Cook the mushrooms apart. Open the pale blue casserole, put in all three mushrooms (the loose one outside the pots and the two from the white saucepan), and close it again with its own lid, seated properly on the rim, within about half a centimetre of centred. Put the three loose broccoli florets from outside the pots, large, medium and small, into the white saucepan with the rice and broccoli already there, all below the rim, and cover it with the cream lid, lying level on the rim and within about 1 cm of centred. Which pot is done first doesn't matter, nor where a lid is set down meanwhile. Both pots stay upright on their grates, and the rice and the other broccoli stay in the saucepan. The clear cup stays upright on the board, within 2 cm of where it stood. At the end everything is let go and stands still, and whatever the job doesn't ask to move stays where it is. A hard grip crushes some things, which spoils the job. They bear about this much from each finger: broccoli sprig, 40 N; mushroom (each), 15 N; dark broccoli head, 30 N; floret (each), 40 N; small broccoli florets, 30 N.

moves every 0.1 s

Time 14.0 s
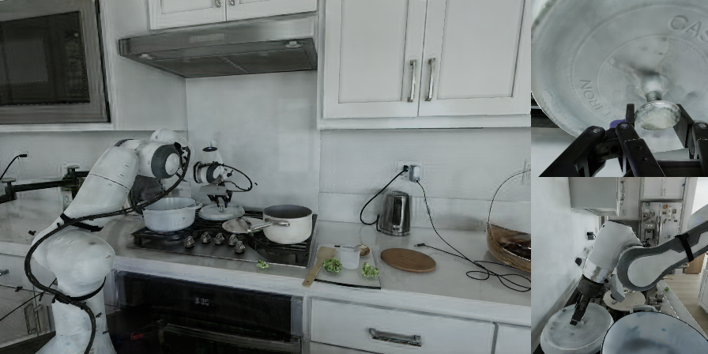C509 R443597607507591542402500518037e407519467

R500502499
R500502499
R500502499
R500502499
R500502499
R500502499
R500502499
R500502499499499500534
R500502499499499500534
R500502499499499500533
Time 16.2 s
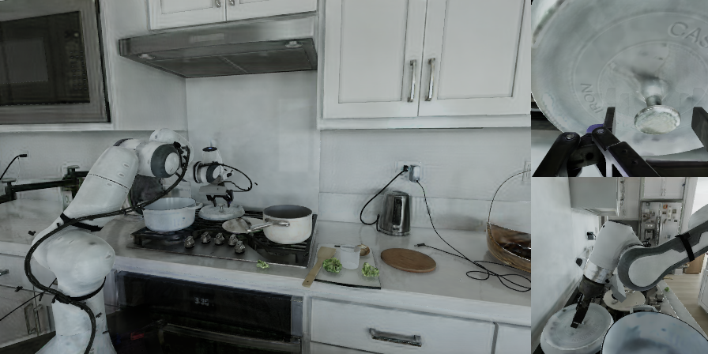C509 R443598606507591541401500517070e407518467

R499442497
R497431492
R494446491
R493466493
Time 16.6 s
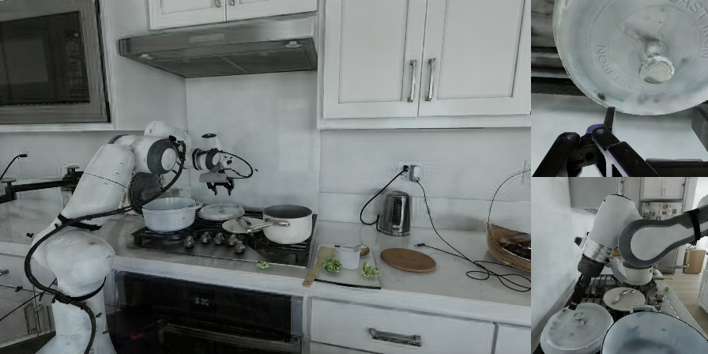C509 R444580606510590542402502517070e405515464

R492486495
R493497497499500503500
R493500498499500503500
R493500499499500503500
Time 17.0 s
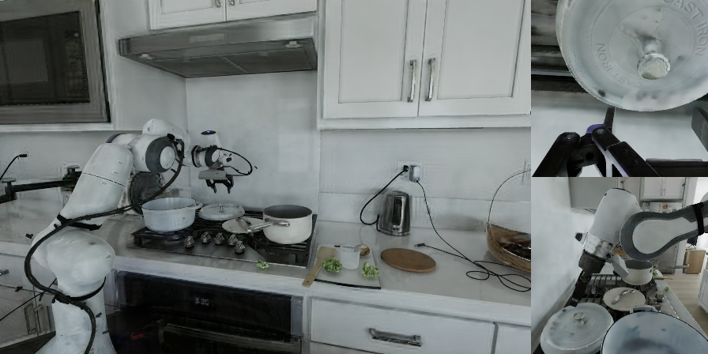C509 R444579605509591541402502518070e405514463

R494499500
R496498500
R498497500
R500497500
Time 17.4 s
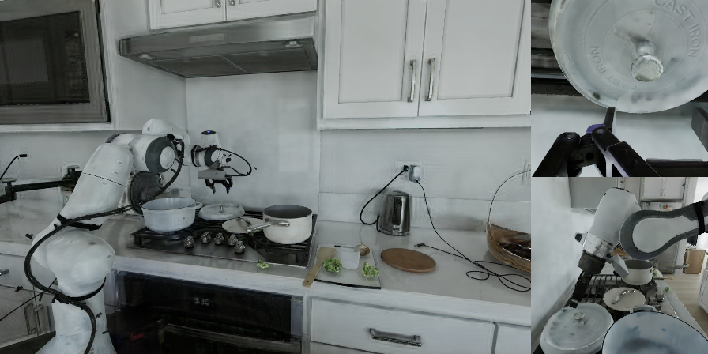C509 R442579605507591541402500517070e405514463

R501498500
hold
hold
hold
R509500496e502500498
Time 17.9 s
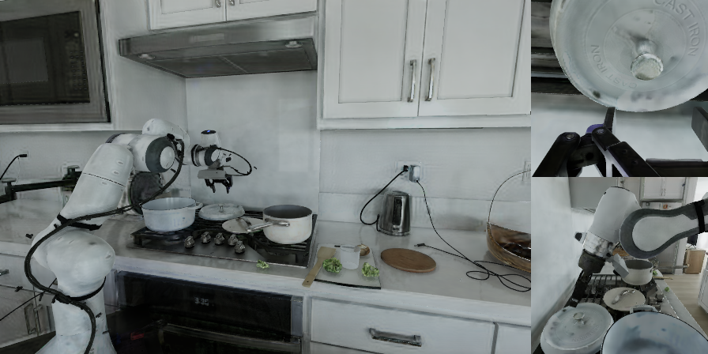C509 R443578605507591541402500517070e405514463

R533500483497500499500e508499495
R567499464494500497500e515499490
R602497440491500496500e522498484
R628494417489500496500e527497478
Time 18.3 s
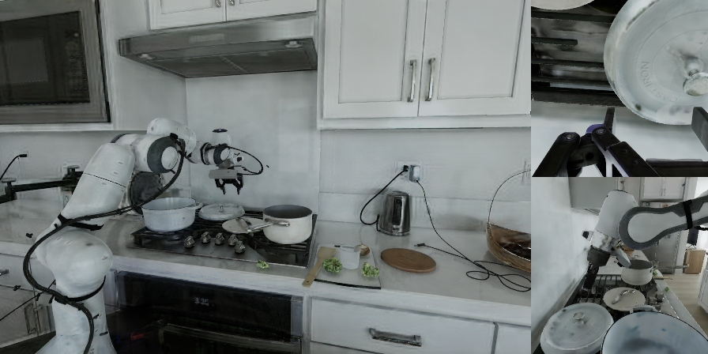C509 R457579597509593536401503517070e408514461

R595494434492500497500e520496483
R595492422492499498500e520495479
R593491408491497499500e519495477
R599489388489497500500e521494472
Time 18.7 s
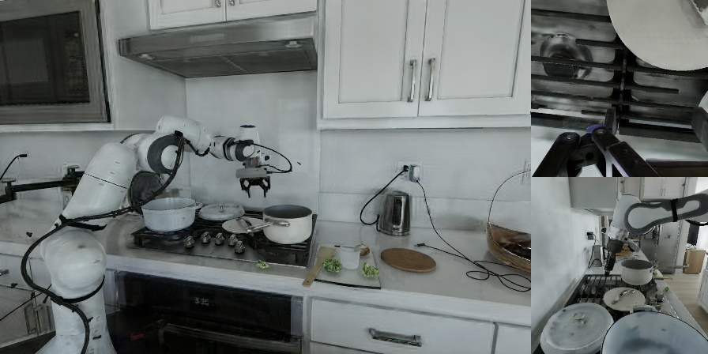C509 R491577572510596527401506515070e416514455

R573490414492498500500e515495478
R565488413494498501500e514495478
R553489418494497501500e511496480
R546490422495497502500e509496481
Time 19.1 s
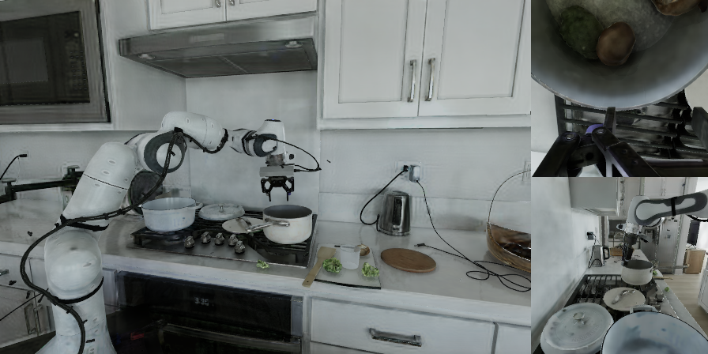C509 R518574539508598519401506511070e423513447

R534491439496499501500e507497485
R519494465e503497491
R506497487
hold
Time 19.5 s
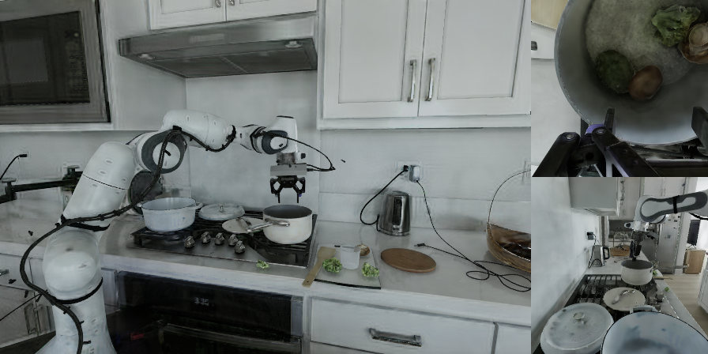C509 R525572526506598517401504510070e425512443

R498499502
hold
hold
hold
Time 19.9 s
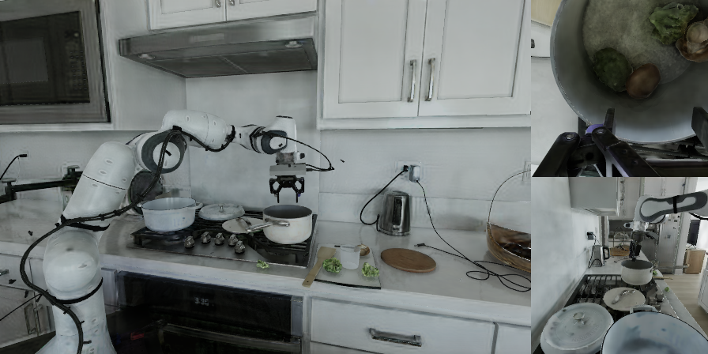C509 R524572527506598517401504510070e425512443

R501499498
R501499498
R501500498
hold
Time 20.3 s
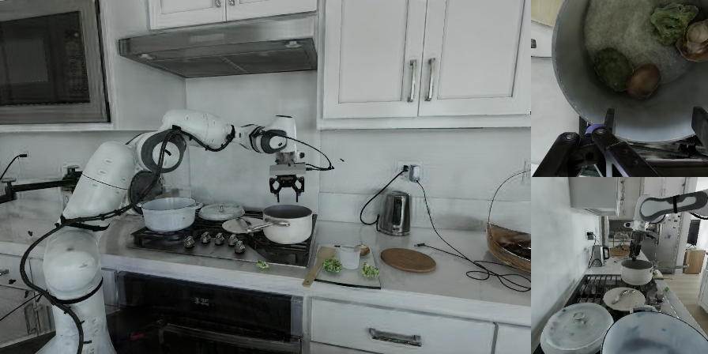C509 R524572527506598516401505510070e425512443

hold
hold
hold
R499510500504507500478
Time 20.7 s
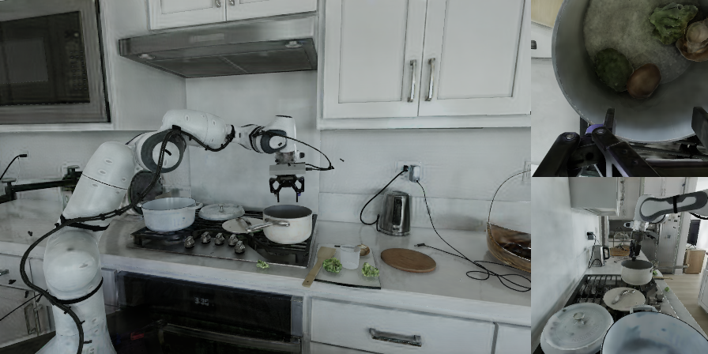C509 R525572527507598516401505512069e424512443

R498520501507515500478
R496528502510520500481
R493531502512523500491
R492532502513524500500
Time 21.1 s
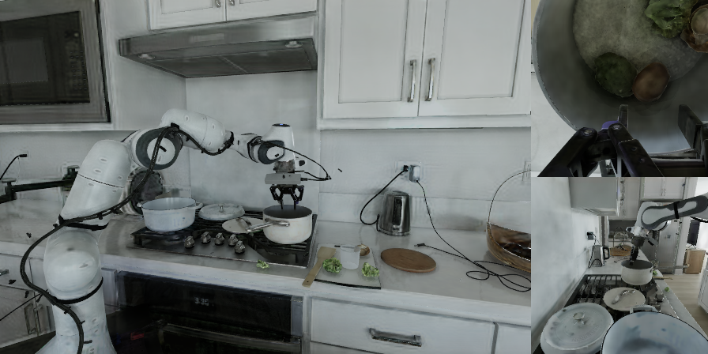C509 R526580528512597523405504531048e422509442

R490531502513524500500
R492535505510517501500
R495537507506510501500
R498536509504504500500
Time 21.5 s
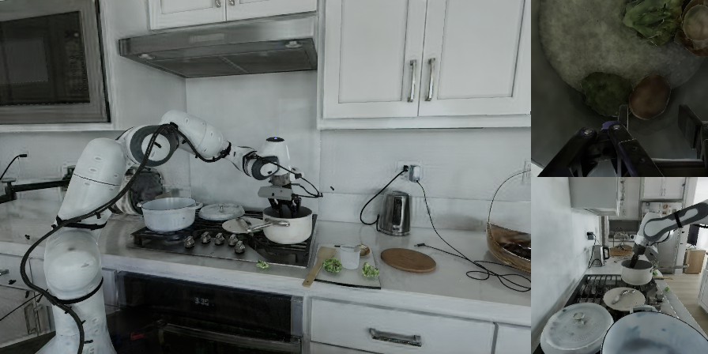C509 R524591529516595528411501547048e420507441

R501525509503502500500
R504521511
R506518512
R506514511502501500492
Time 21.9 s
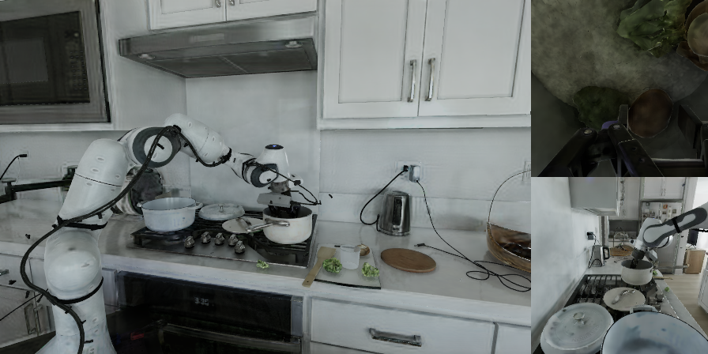C509 R524596530516595528412501547047e420508442

R505510510502500500492
R505506509502500500494
R505504508
R505504508
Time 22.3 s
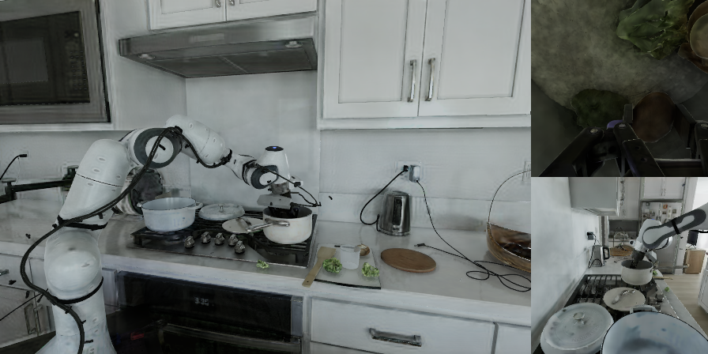C509 R524598530516595528412501548040e421509442

R505504508
R504503508
R504503507
R503501505
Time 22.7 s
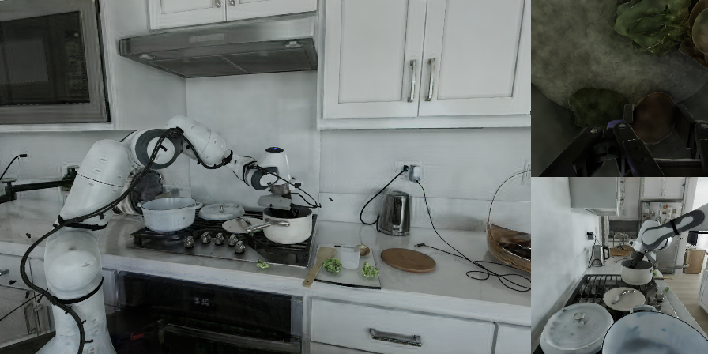C509 R524598532516594529412500548040e421510443

R503500503
R500500502499492501500
R497499501498485502500
R494499499496480503500
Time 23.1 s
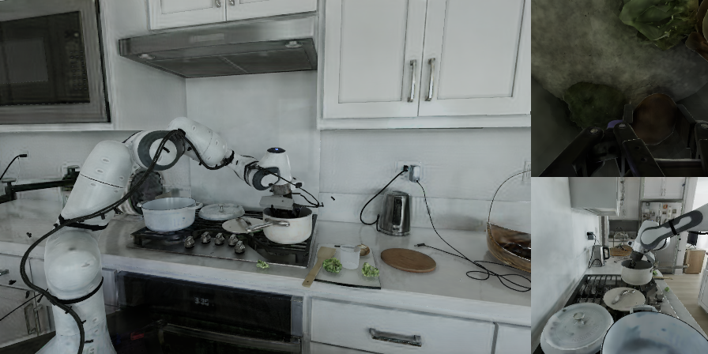C509 R525599533514594530409501541040e423511443

R493499498496477505500
R493498497496476505500
R493498497496476505500
R493498497496476505500
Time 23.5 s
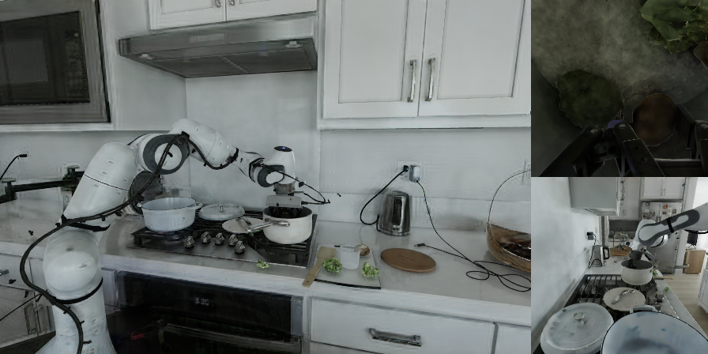C509 R523599533505596528402500519040e426513444

R493498498495475506500
R493499498495478505507
R495500498495480505507
R497503498496486504505
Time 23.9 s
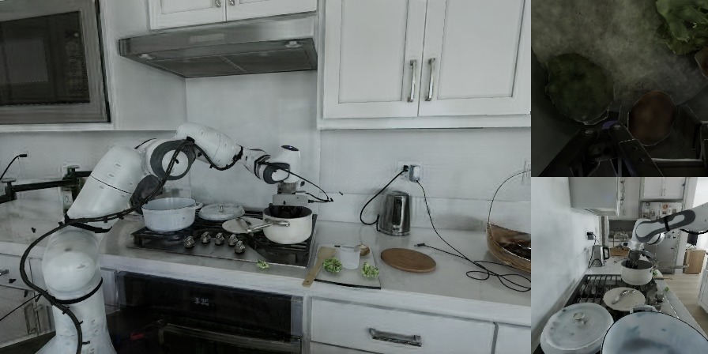C509 R521600534495597525400495498047e429517445

R499505496496492503500
R501503494496496502500
R500503493496497501500
R500503492495497501500
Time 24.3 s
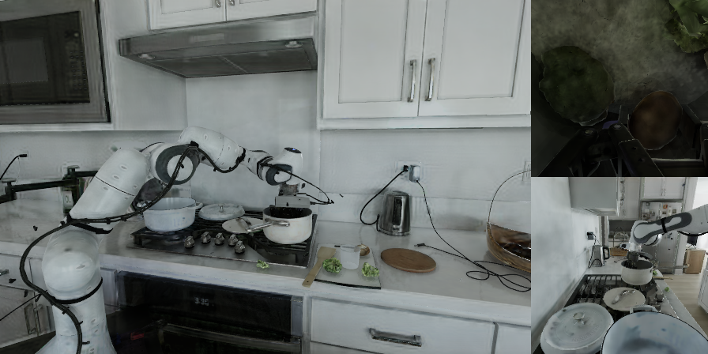C509 R521602535492597524400494494047e432520447

R499501491495498501500
R499499491496498501500
R500497491496499500500
R499496491496499500500
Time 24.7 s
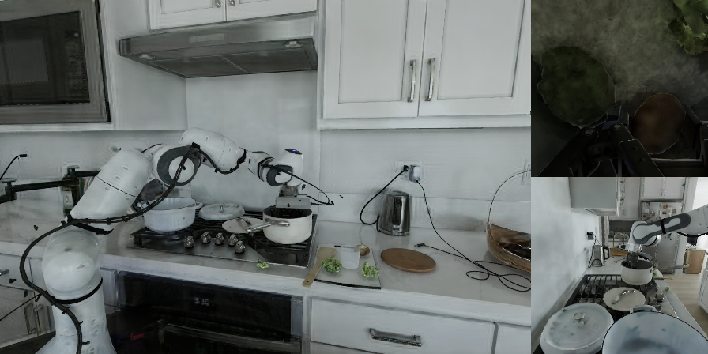C509 R521603535492597523400493493047e432521448

R499496491496499500500
R499496491496499500500
R499497492
R500497494
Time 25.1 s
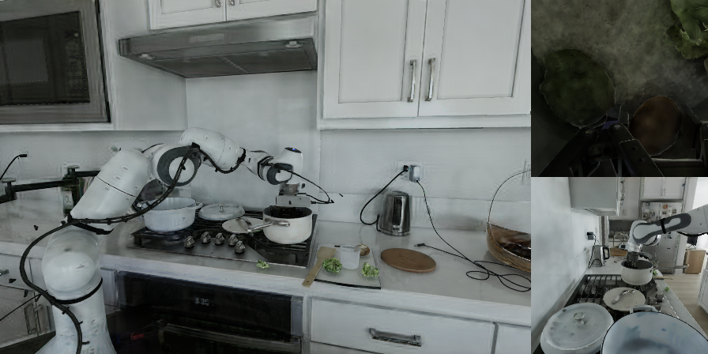C509 R521602534492598520401494491047e432521447

R499498496
R499499498
hold
hold
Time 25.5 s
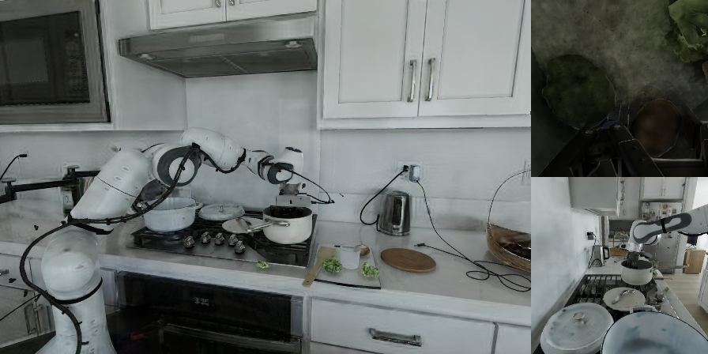C509 R521602533492598519401493492047e433521447

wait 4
R499499501502500500500
R499499504504500501500
R499499506506500501500
R499499509507500501500
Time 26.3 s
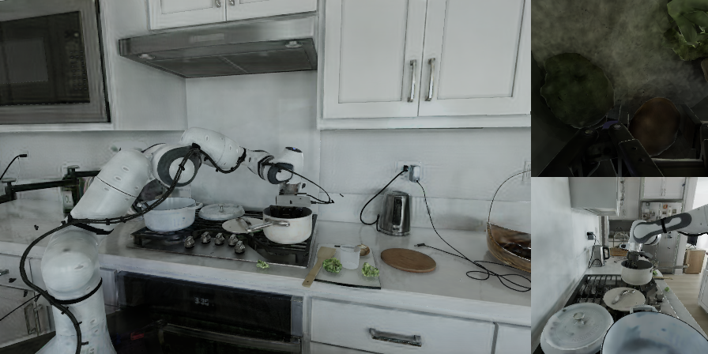C509 R521602534491598520401493492047e433521447

R499500508507500500500
R500500507506499500500
R499501506505499500500
R499501505505499500500
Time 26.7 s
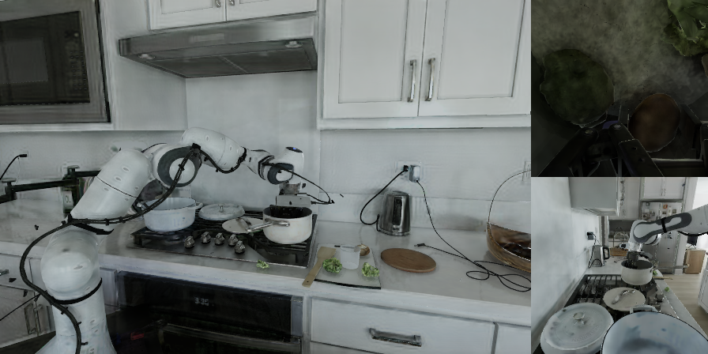C509 R521602534491597522401492493047e433521446

R499501505505499500500
R499501505504499500500
R499501503503499500500
hold
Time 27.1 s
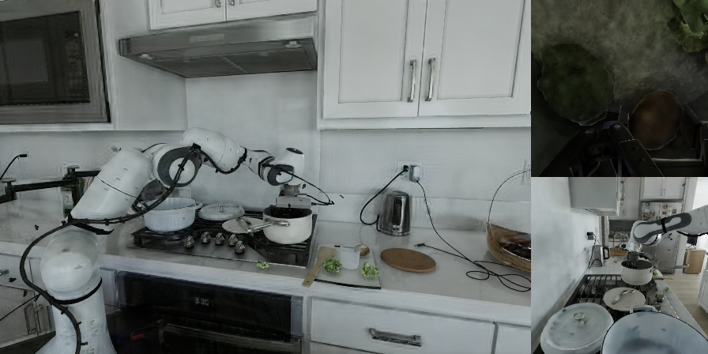C509 R521602536490596525401492492047e433521446

hold
hold
R499499499
hold
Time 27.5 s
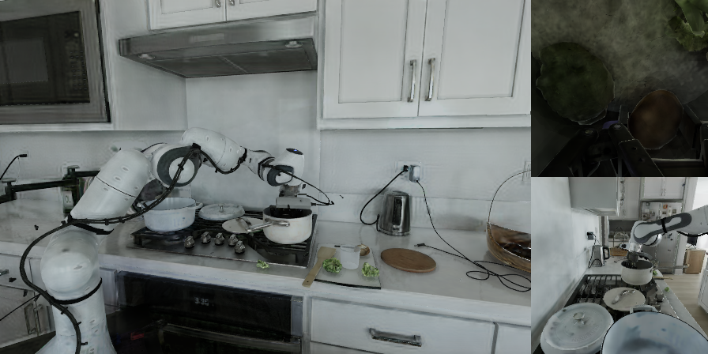C509 R521602536491596526401492491047e433521446

hold
hold
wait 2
R501500500500500500492
R501500500500500500492
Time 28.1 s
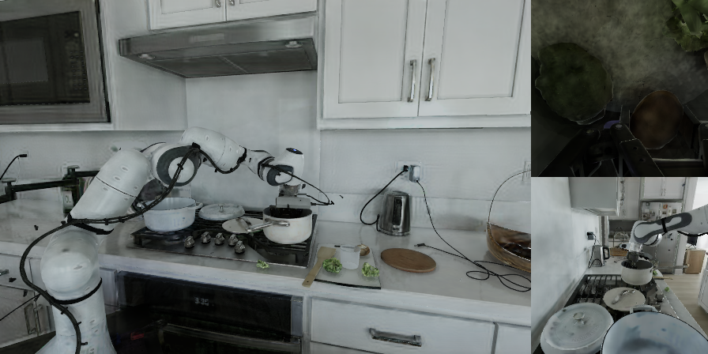C509 R520602536490596526401492491045e433520446

R501500500500500500494
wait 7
R501495499
R501490499
R501485498
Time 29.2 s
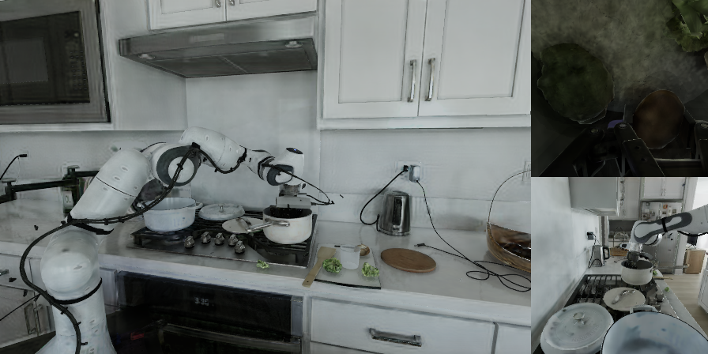C509 R521601536491596526401493492039e433520446

R501481498
R500485498
R498489498
R497494498
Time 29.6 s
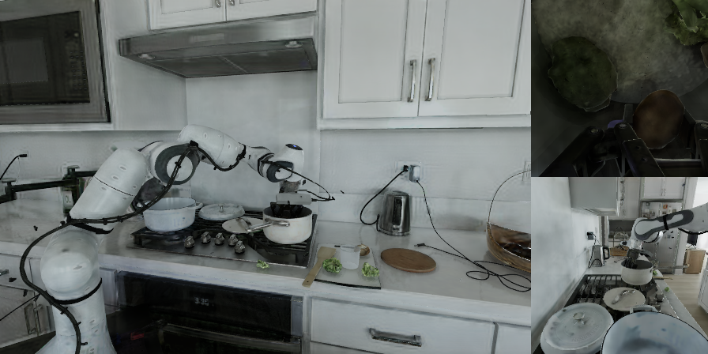C509 R521598535492596527401494492039e432519445

R497497498
R497497498
R497497498
R498497499
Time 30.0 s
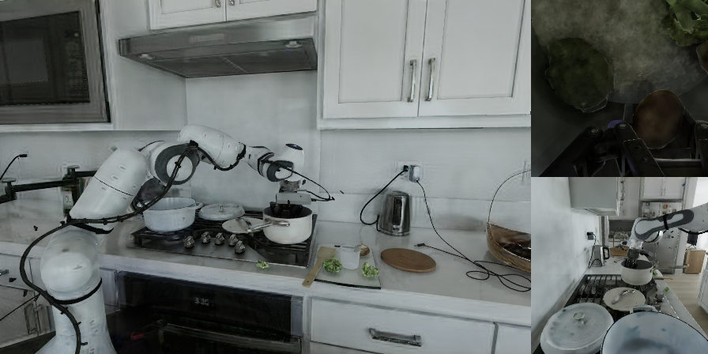C509 R521598535491596526401493491039e432519445

R500497500
hold
hold
R501502500
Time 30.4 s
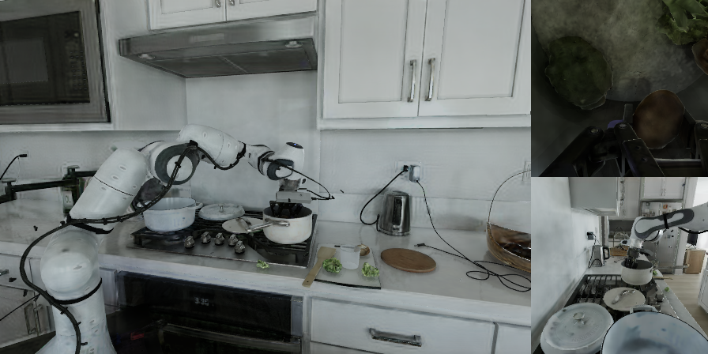C509 R520596535490596526401493491039e432519445

R501502501
R501503501
R501502501
R501502501
R501502501
R501502501
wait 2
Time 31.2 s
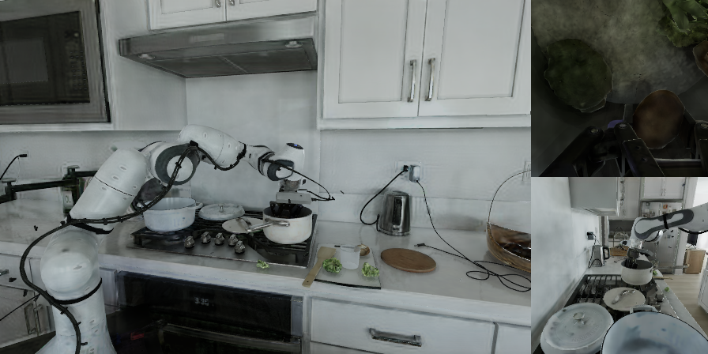C509 R520597535490596525401492491039e432519445

hold
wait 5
R502478495
R504455488
R505435482
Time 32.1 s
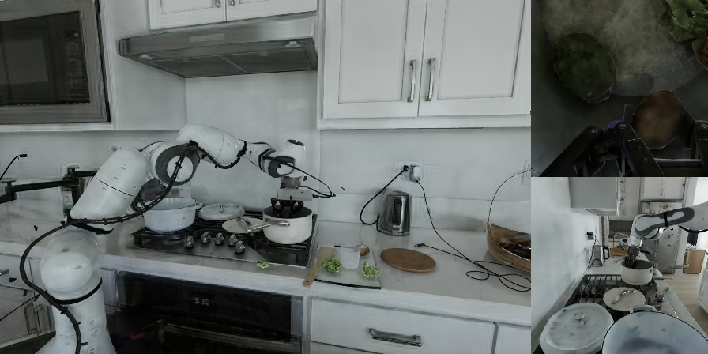C509 R522594535491596526401493491039e432520445

R505423477
R493424479
R482431483500498500500
R466456494500497500500
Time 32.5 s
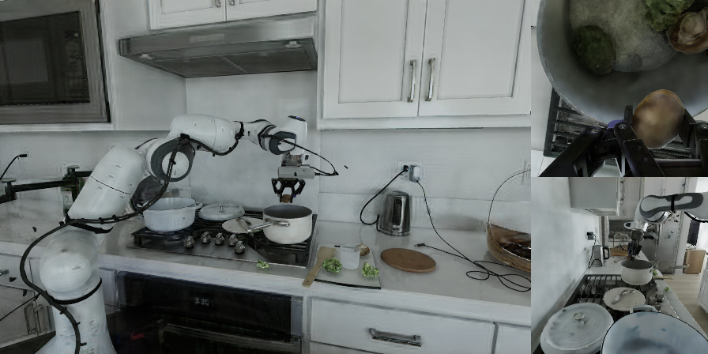C509 R522570530492596527401494491039e430516443

R455477503500496500500
R447494509500496501500
R454503506500497501500
R454505506501497500500
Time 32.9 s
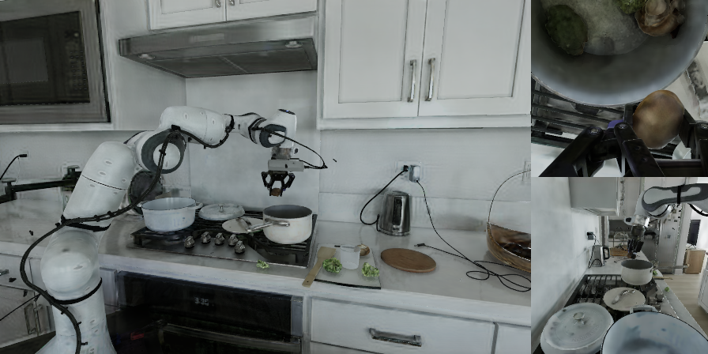C509 R512565533490596526401493487039e425511441

R453504505501497499500
R448503506502497499500
R456502502501498498500
R454501502501498498500
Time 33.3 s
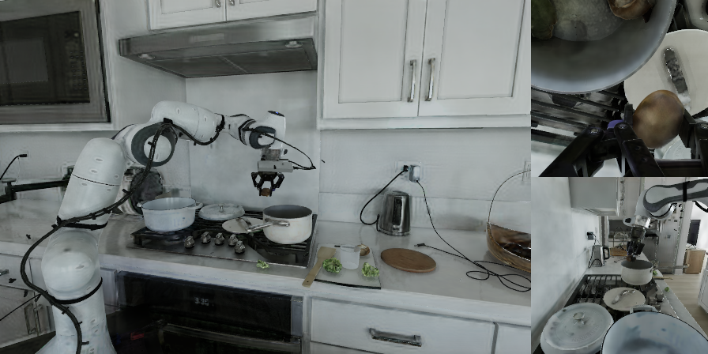C509 R500566538488596527402493483039e418506439

R452502502501497498500
R448503505502497498500
R457503502501498498500
R456503502501498498500
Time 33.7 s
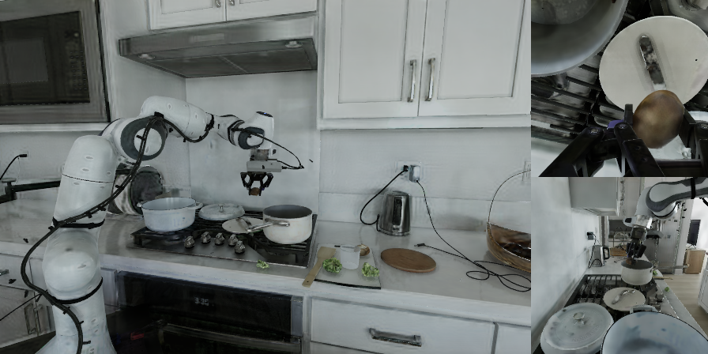C509 R488566541488595528402493479039e412502437

R454503503502497498500
R449503505502497498500
R458503502501498498500
R456503502501498497500
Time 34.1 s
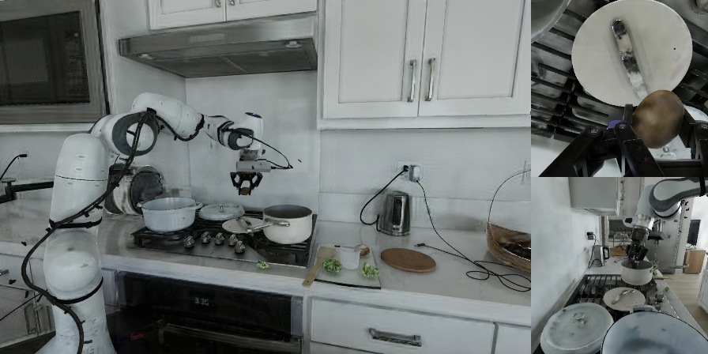C509 R477566545487595528403494476039e406499436

R455503503502498497500
R450504505502497498500
R459504501501498498500
R458503501501498498500
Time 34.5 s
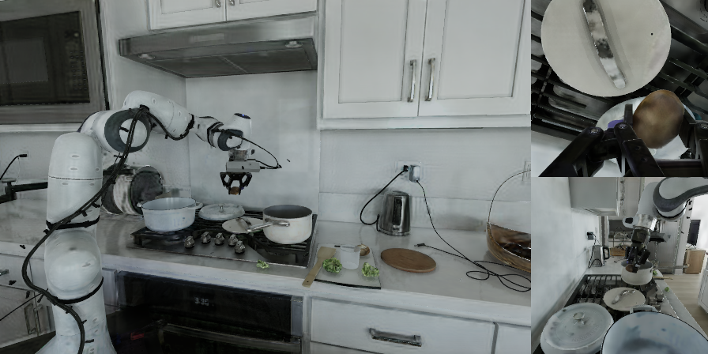C509 R466567548486595529404494473039e402498434

R456503502502498497500
R451504504502497497500
R460504501502498497500
R458504501501498497500
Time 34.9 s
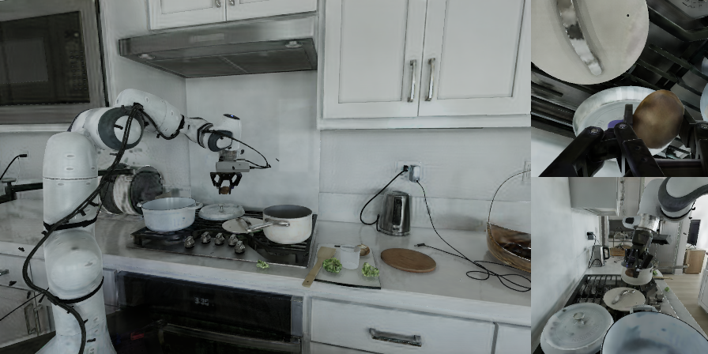C509 R455567552485594530405495470039e398496433

R457504502502498497500
R453504504502497498500
R461504501502498498500
R460505501501498497500
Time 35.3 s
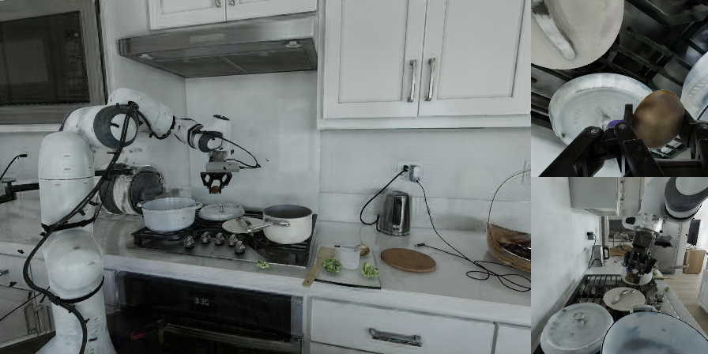C509 R442567556484594530406495466039e394495432

R459505502502498497500
R454505504502497497500
R462505501502498497500
R461504501501498497500
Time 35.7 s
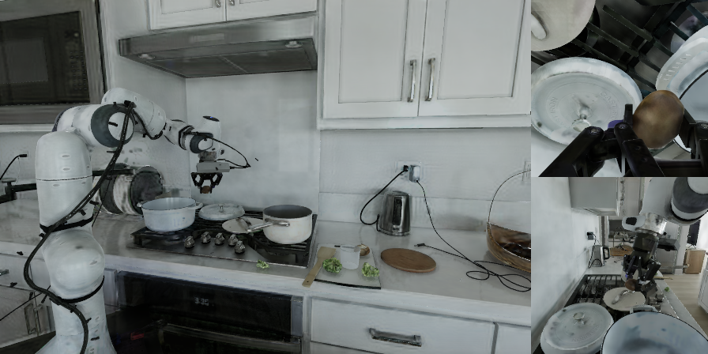C509 R431568560484594531407496463039e391494431

R460504502502498497500
R455505504502497497500
R464505501502498497500
R462505501501498497500
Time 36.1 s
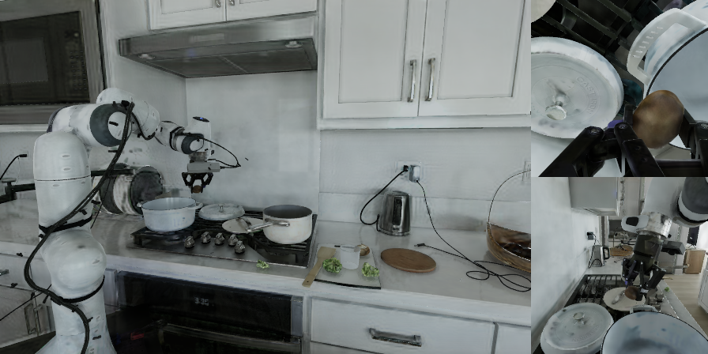C509 R419568564483593532409497460039e388494431

R461504502501499497500
R457504504501499497500
R466505502501499497500
R465505502501499497500
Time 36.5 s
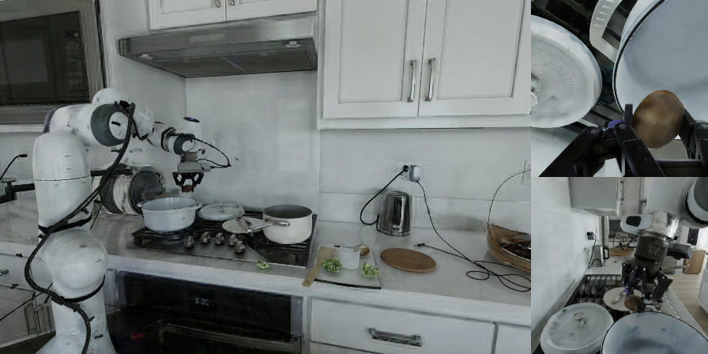C509 R408568567482593532409497458039e387494432

R465505504501500496500
R460505507501501496500
R469506504500500496500
R469512505500500495500
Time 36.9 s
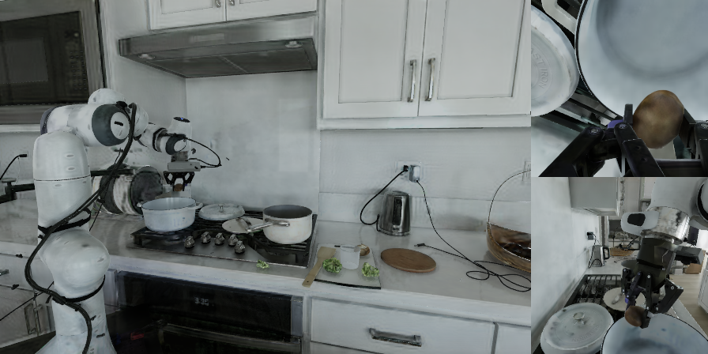C509 R396567570481593533409496458039e385494432

R469517508500500495500
R465521511500500496500
R473534508500500496500
R484545504500500496500
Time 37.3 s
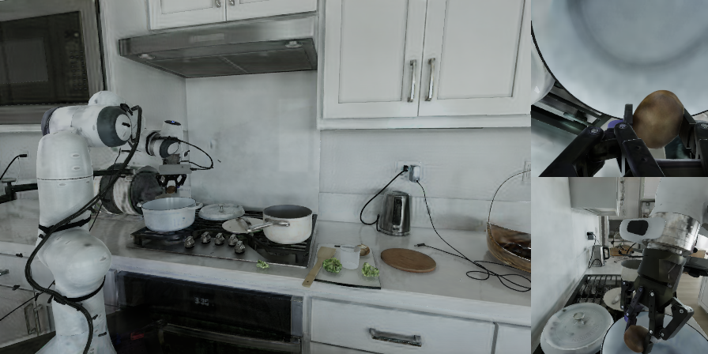C509 R387570574482593532409497458039e385494434

R495553500500500496500
R500544498500500496500
R501543497500500496500
R500540496501499496500
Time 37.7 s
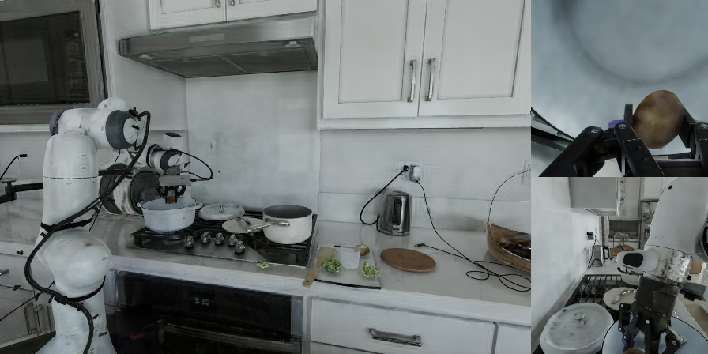C509 R386584575482593532409496459039e387496438

R499540495501499496500
R499537494501499495500
R499530494501498495500
R499525494501498495500
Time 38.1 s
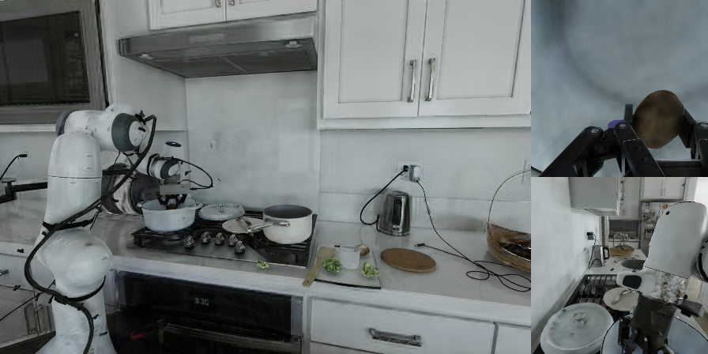C509 R386593575482593532409496460039e389497441

R499521494501498496500
R499518494501498496500
R499517494501498496500
R499516494501498496500
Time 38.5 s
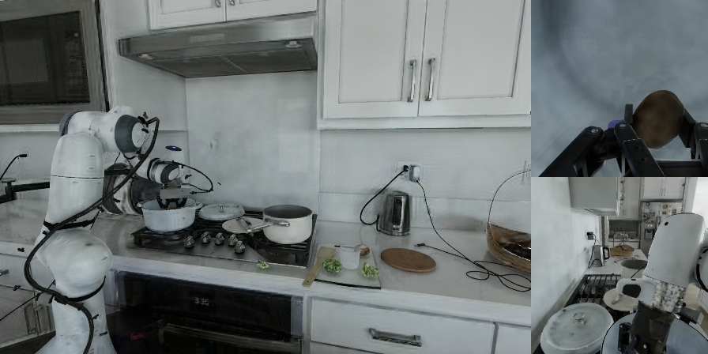C509 R386597575482593532408496460039e390498443

R498515494501498496500
R498515494501498496500
R499513494501498495500
R499511494501498495500
